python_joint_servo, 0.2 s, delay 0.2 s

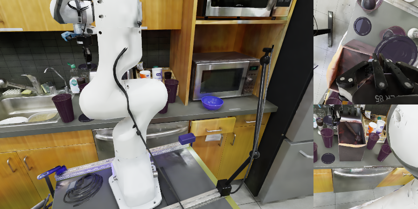R joints -5 2 15 -112 1 114 89, 560 99 449, 0 3 -100, 99 17 0, 10. Camera -459 74 710, 82 -31 -48, -35 -94 0
arm.servo_j([-0.094, 0.038, 0.262, -1.950, 0.014, 1.991, 1.553])
arm.gripper.move(0.010)

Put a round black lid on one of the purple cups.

arm.servo_j([-0.042, 0.195, 0.280, -1.812, -0.069, 2.004, 1.671])
arm.gripper.move(0.000)
